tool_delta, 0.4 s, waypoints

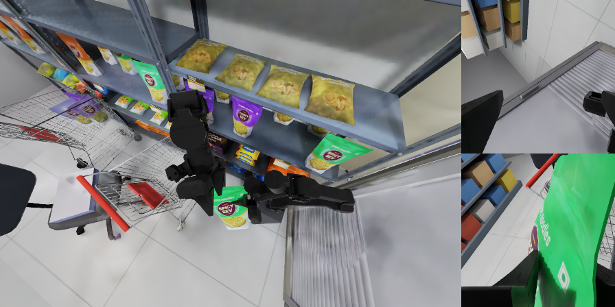R 32 551 90, -88 46 -13, 3 33 94, 23. L -28 366 57, 28 57 -77, 17 76 63, 86. Camera 815, 3 89 46, 100 -3 0

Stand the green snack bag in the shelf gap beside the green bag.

R515569478467516508495 L500500493503499501500
